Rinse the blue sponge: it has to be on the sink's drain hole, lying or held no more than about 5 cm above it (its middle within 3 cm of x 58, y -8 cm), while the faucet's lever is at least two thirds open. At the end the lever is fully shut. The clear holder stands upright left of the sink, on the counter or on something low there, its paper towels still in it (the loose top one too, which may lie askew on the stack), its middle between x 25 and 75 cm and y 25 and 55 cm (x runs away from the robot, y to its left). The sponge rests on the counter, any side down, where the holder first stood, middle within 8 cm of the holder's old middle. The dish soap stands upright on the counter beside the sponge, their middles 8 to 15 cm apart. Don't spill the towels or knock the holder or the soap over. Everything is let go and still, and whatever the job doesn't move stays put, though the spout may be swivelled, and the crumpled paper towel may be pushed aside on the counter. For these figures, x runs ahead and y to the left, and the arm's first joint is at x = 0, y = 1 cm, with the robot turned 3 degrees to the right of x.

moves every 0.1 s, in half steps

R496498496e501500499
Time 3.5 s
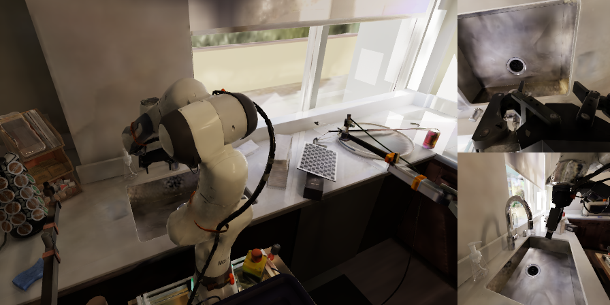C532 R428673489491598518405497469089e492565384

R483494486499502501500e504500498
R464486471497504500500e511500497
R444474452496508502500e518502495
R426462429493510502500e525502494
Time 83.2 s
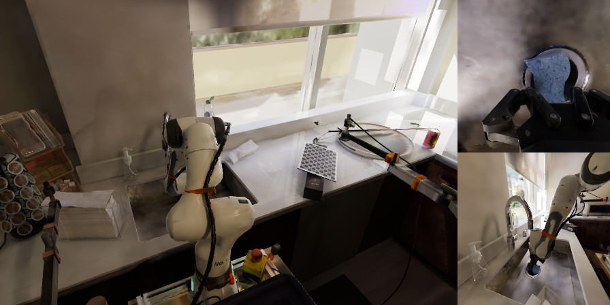C532 R449770537495600507403497478052e473614469

R501500501501500499460
R501500501500500500460
R503500500500502500460
R503500500500502500460
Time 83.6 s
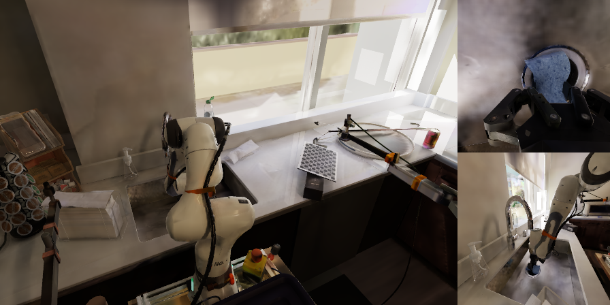C532 R449770537495600507403497477050e473614469

hold
hold
hold
hold
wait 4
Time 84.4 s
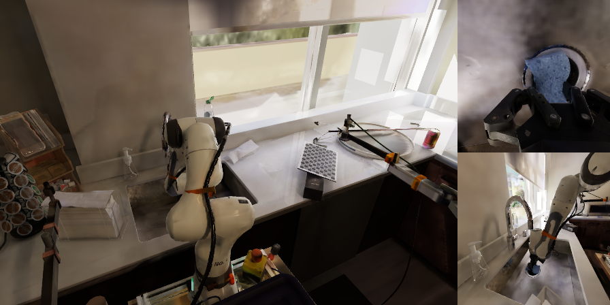C532 R449770537495600507403497478050e473613469

R510454487
R521408476
R549370472
R576344467
R566372463
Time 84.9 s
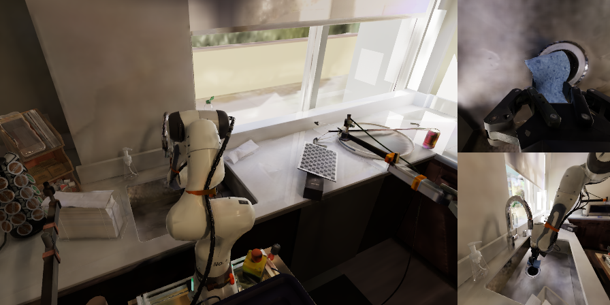C532 R455757539495599510402497480050e477605465

R581380461493496499490
R590386461493494499490
R601380467493494499490
R614372471493494499490
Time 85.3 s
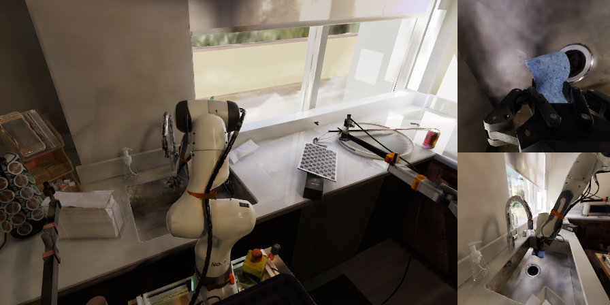C532 R469743539496599510402498480050e486593458

R618368472493496499490
R618368475493496502490
R601388475494500503490
R584408476494502503490
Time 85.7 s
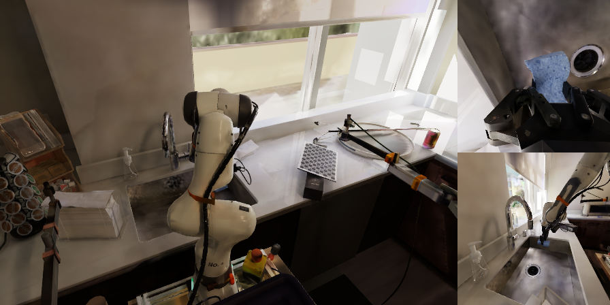C532 R490727540498599510402500482050e494584449

R570426476496504504490
R542448476496502504490
R546454481496504504490
R553456485496506504490
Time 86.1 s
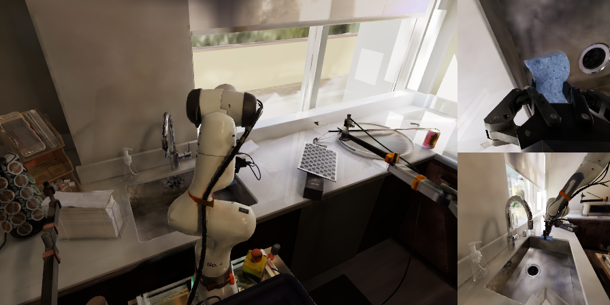C532 R500720541498599511401500485050e497581445

R566454491496508504490
R556458493496508504490
R559460499497510506490
R562464504497512506490
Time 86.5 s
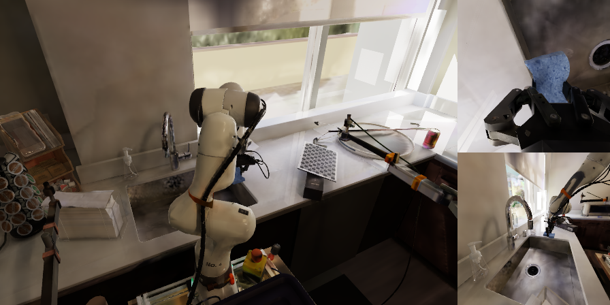C532 R512716541499599511400500492050e500580443

R569466508500514506490
R557470507499512504490
R557476510500514506490
R558482514499516507490
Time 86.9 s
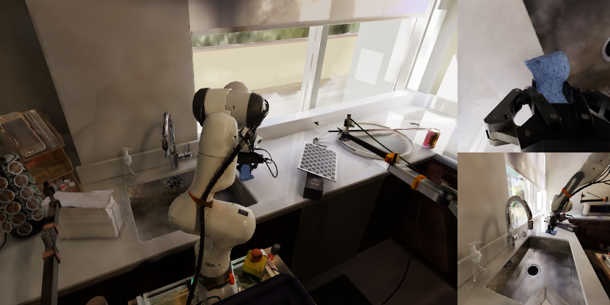C532 R524713543501599513400501501049e502580442

R568488518499518507490
R557492519499516507490
R560496521500518506490
R561498526500520506490
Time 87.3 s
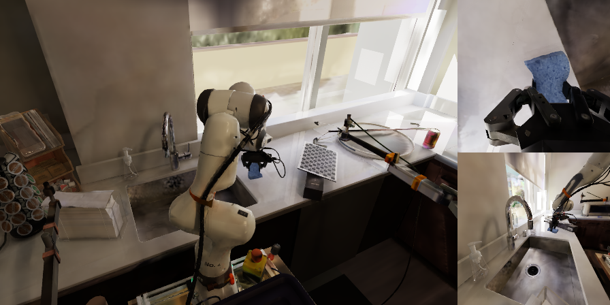C532 R536712545502599515401501510049e505581444

R570498528500522506490
R556498526499520507490
R557498527500520508490
R561498528500522508490
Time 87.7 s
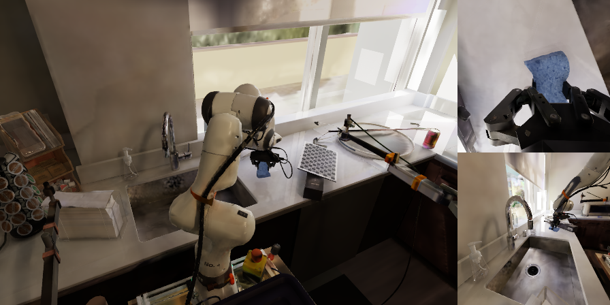C532 R548712548504599516402501521049e508584446

R570496531502524507490
R556496528502520507490
R556506528502520507490
R552512530500520508490
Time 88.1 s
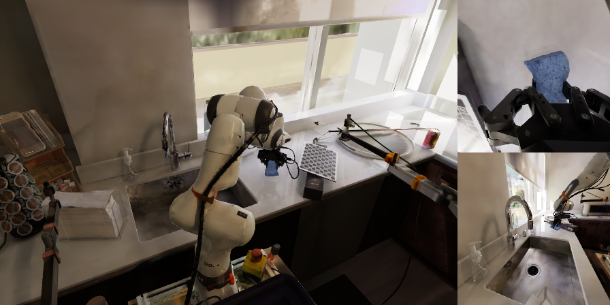C532 R560712551506598518405500531049e512588449

R552518530500518508490
R539516526499514507490
R520524522499510507490
R502528518499506507490
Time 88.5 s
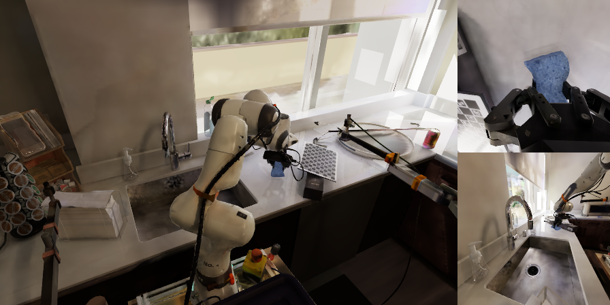C532 R568715553507598518408500538049e515592452

R490530516499504507490
R486526514499502507490
R486522514500502506490
R488516516502500507490
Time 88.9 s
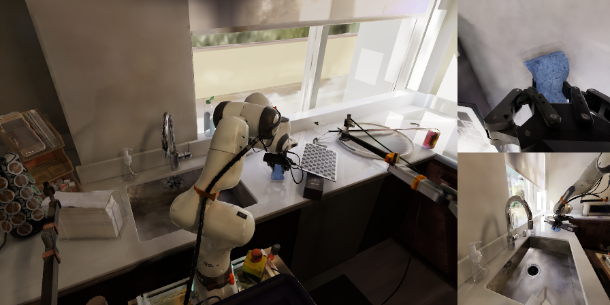C532 R568720554507598517408500539049e516595455

R488514516503500506490
R488510516503500506490
R489510514
R489510514
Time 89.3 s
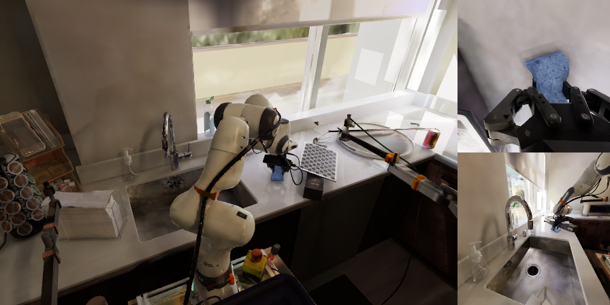C532 R568723554506598516408500540049e516597456

R489506514504500504540
R489502514504500504540
R488498513504500504540
R488496513503500506531
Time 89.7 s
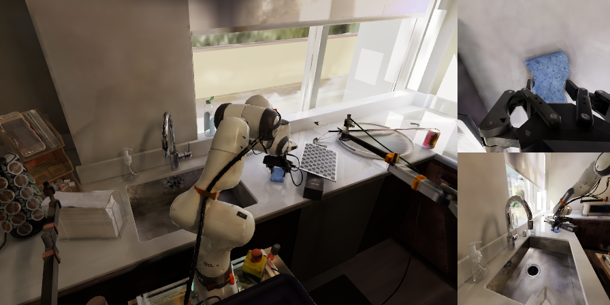C532 R568724554507598516408499540072e516597456

R488496513503500506522
R486496512502498504512
R487498507
R492500503
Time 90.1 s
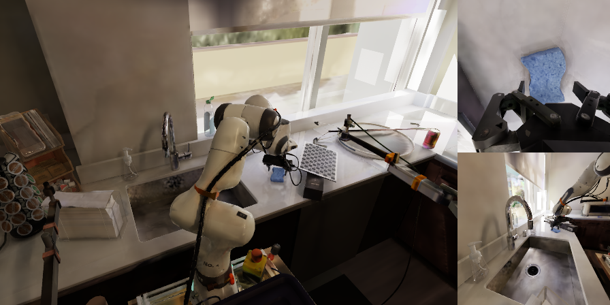C532 R567723556505598518408497540089e516597456

R494502500
hold
hold
hold
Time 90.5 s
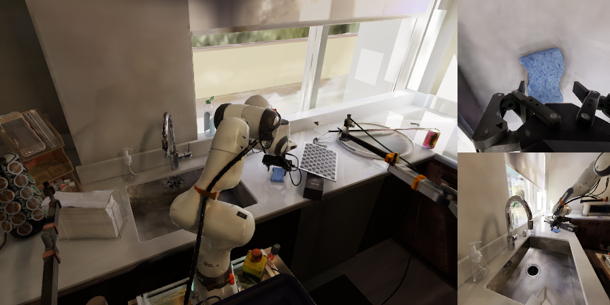C532 R567723556505598518408497539089e516598456

hold
hold
hold
hold
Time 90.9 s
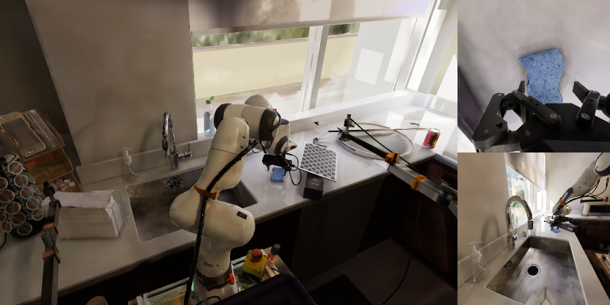C532 R567723556504598517408497539089e516597456

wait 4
R500454500
R496408502501498499500
R469378518508490500493
R441362530514480503493
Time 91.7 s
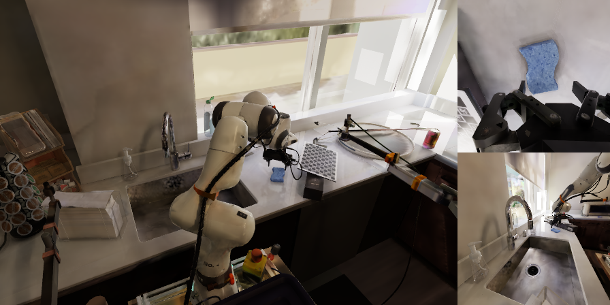C532 R566713559505598520407497537084e515594454

R420384534517474502495
R412414532518472504500
R411440526518472504500
R437466511513480504500
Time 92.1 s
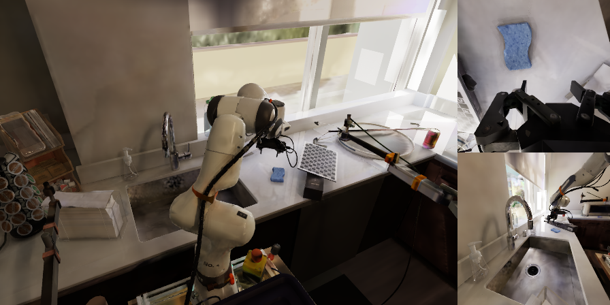C532 R554699567499596528403492523082e511589450

R444468515516480501500
R445464522518480501500
R436456530521476501500
R451462519517482500500
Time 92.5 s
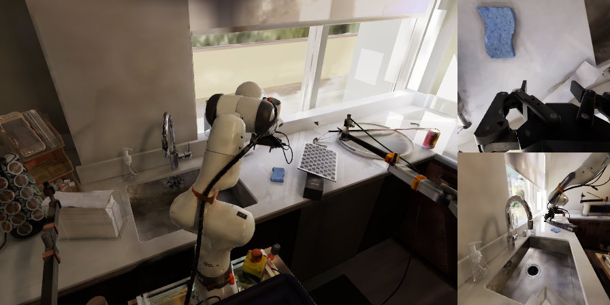C532 R545695572494594534401489512082e511587449

R450458521518482498500
R447456524520482500500
R437450531523478500500
R452460521518484501500
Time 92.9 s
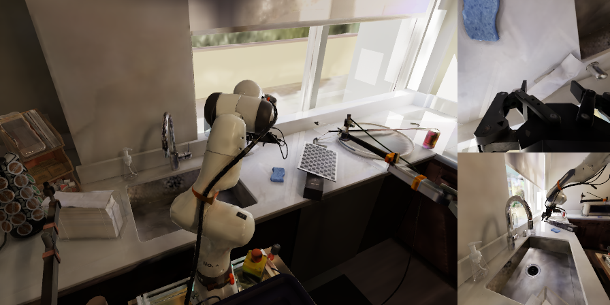C532 R536690577489591540401488500082e510586448

R452458521520482500500
R450456527520480500500
R443450534523478500500
R457460525518484498500
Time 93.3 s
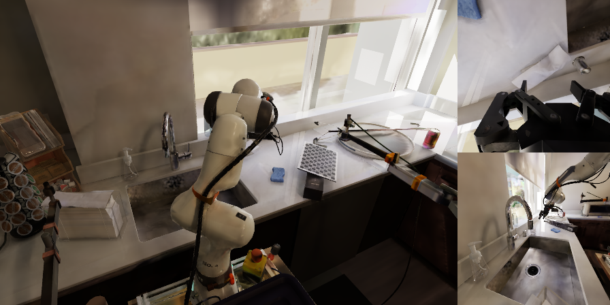C532 R527685582483588545402487488082e510586447

R454456531518484498500
R453454535520482500500
R444446544523478500500
R460456536520484500500
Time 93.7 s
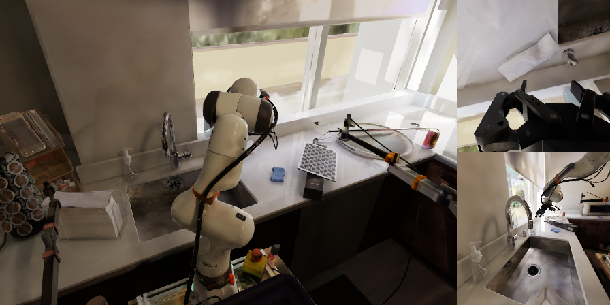C532 R518679587477584549404487477082e509585447

R460458539520484500500
R456458543521482501500
R446454551524478501500
R461466543518484501500
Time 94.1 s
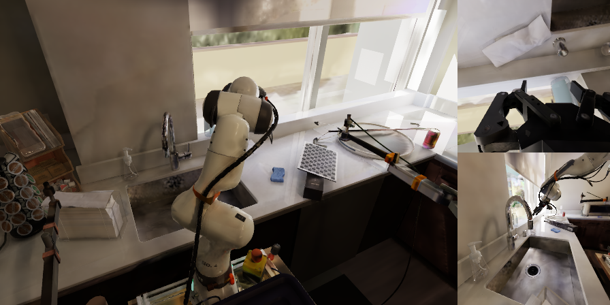C532 R509673592471580553407489465082e509586448

R461466546518484501500
R457464550520482502500
R446456556523480502500
R460466545517484502500
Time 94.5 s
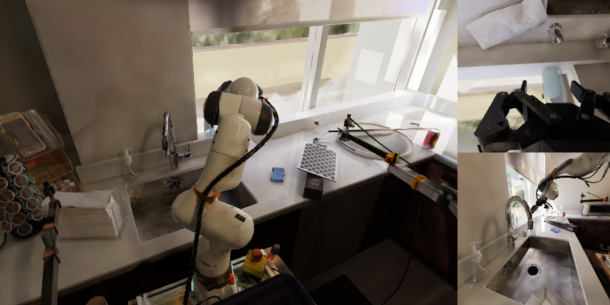C532 R500668597465575556411491455082e509587450

R459464546518484504500
R454460548518482504500
R449456551521478504500
R459464543516482504500
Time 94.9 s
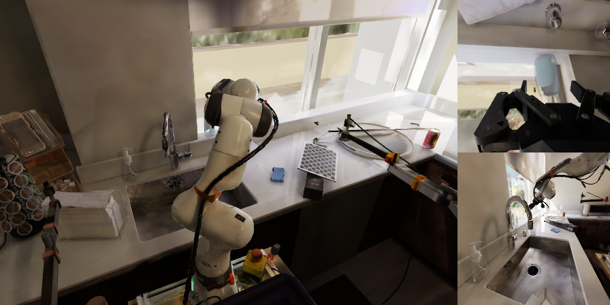C532 R492662603459570558416495446082e510590452

R465468539514484503500
R472472535513486504500
R474474533511488503500
R477476530511490503500
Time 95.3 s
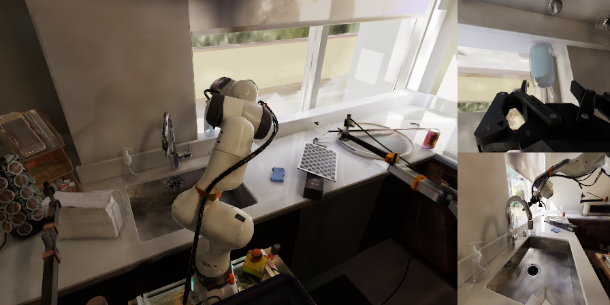C532 R487659607454567558420497440082e510593455

R481478526509492503500
R485482522509492503500
R488484519507494501500
R491486519507494501500
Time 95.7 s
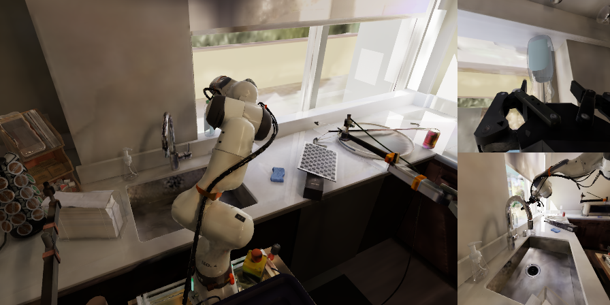C532 R483657609451565558423498436082e510594456

R491486519507496501500
R489486517507496501500
R493490516
R497492511
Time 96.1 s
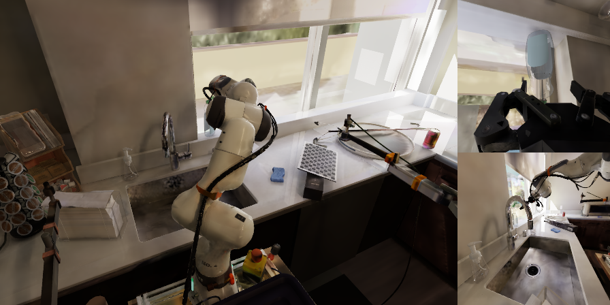C532 R481655611449563558424499435082e510596457

R503494508
R504494507
R506494506
R506494506
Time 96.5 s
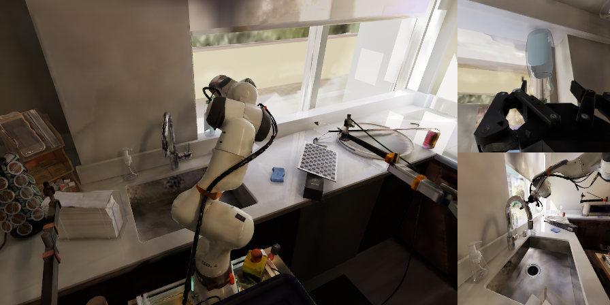C532 R481655611449563559424500435082e510596457

R504496504
R503498503
hold
R504500501
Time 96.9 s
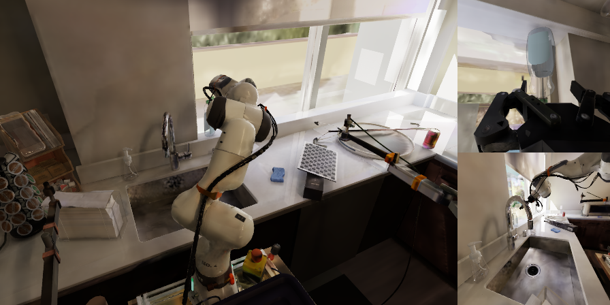C532 R481655612449562559424500435082e510596457

R506500500
hold
hold
hold
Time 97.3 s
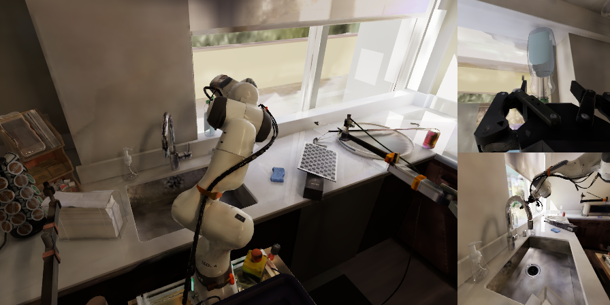C532 R482654612449562559424500435082e511596457

hold
hold
R482514522
R467526543
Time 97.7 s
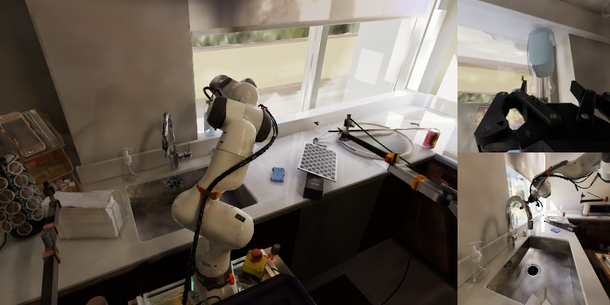C532 R481655612449562559425501434082e510598458

R456530558
R448534572
R451532575
R455526573
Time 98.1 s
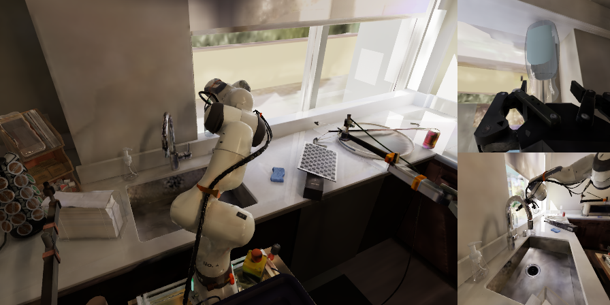C532 R474660620449562559425501434082e507605465

R467518557
R478510540
R489504526
R495500517
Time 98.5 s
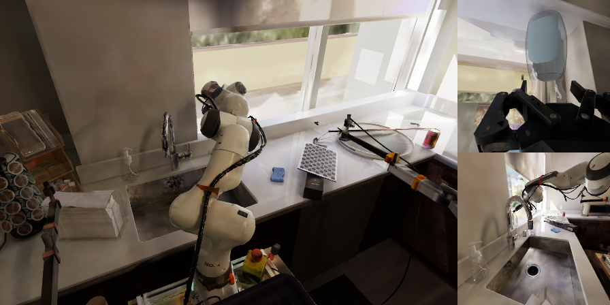C532 R471662626449561560425501434082e503613469

R495500514
R495500509494500500460
R492502506496500499460
R493502504496500499460
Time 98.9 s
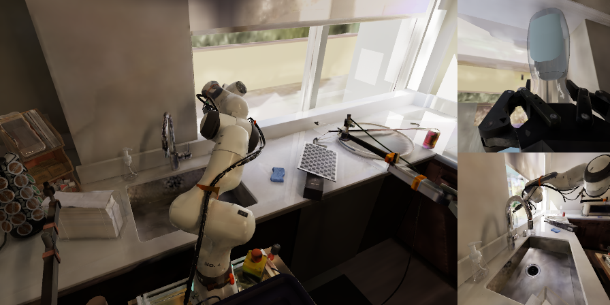C532 R471662627448561560425501434065e503615470

R493502502496502499460
R493502502496502499460
R494502500496502499460
R494502500496502499460
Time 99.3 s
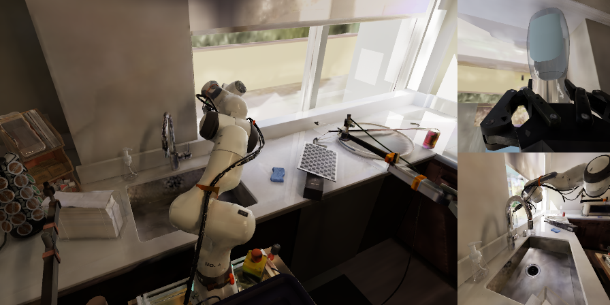C532 R470662627449562560425501434062e502615470

R496502499
R496502499
hold
hold
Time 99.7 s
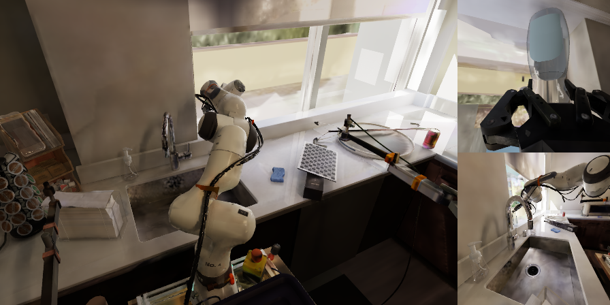C532 R470662627450563559424501435062e501615471

R501474496
R503446494
R503448497
R504448498
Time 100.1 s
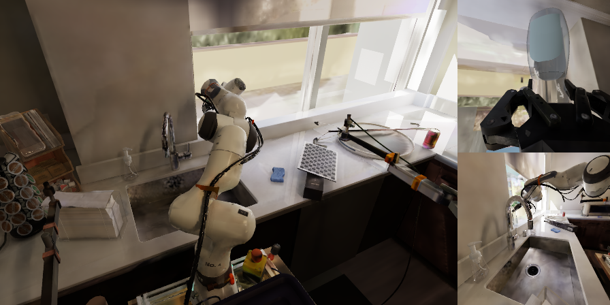C532 R470660626449564557425498434062e501615471

R504456501
R503462500
R503464500
R503466500
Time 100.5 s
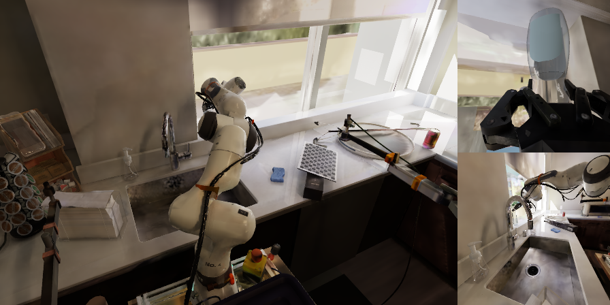C532 R470659627449564558425498434062e501615471

R503468500
R503476500
R501490499
hold
